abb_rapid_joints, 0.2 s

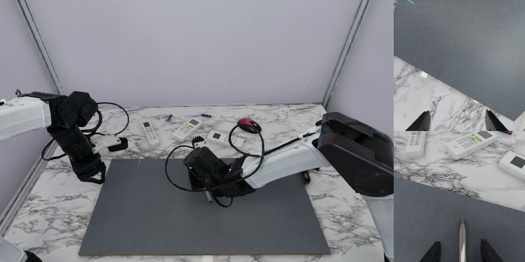R joints 63 124 75 3 36 31, 330 18 58, 78 23 -57, 28 -96 0, 41. L joints -15 87 66 -62 7 43, 271 302 123, 9 -14 -99, -86 -51 -1, 55. Camera -186 36 656, 76 -2 -65, -3 -100 -1
T_ROB_R: MoveAbsJ [62.8,124.1,75.1,3.4,35.6,31.1], vmax, fine, tool0;
T_ROB_R: g_MoveTo 40.5;
T_ROB_L: MoveAbsJ [-15.3,87.3,66.0,-61.9,6.7,43.1], vmax, fine, tool0;
T_ROB_L: g_MoveTo 54.8;

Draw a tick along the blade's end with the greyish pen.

T_ROB_R: MoveAbsJ [62.8,123.9,74.4,3.5,35.8,31.7], vmax, fine, tool0;
T_ROB_R: g_MoveTo 40.4;
T_ROB_L: g_MoveTo 56.1;
